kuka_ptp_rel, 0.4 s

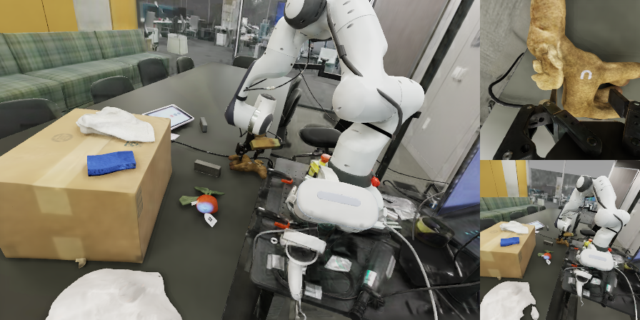R joints -49 47 14 -131 54 194 -43, 347 -343 55, 13 -14 -98, 78 62 1, 74. Camera 192 656 651, 16 -84 -52, -95 -27 15

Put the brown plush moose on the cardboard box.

PTP_REL {A1 -0.59, A2 1.99, A3 0.35, A4 1.33, A5 -0.99, A6 0.76, A7 0.23}
GRIP(73.9)
